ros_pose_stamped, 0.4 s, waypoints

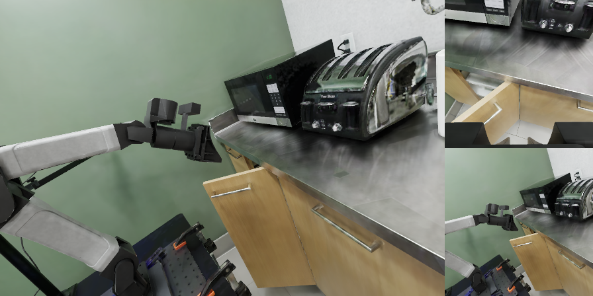R 354 45 123, 80 7 -60, 9 -100 0, 23. Camera 168 -488 353, 36 87 -34, 79 -48 -38
pose: {position: {x: 0.3543, y: 0.0450, z: 0.1231}, orientation: {x: -0.894, y: -0.040, z: -0.446, w: 0.019}}
gripper: {position: 0.0231}

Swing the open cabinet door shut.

pose: {position: {x: 0.3563, y: 0.0972, z: -0.0277}, orientation: {x: -0.894, y: -0.095, z: -0.436, w: 0.046}}
gripper: {position: 0.0000}
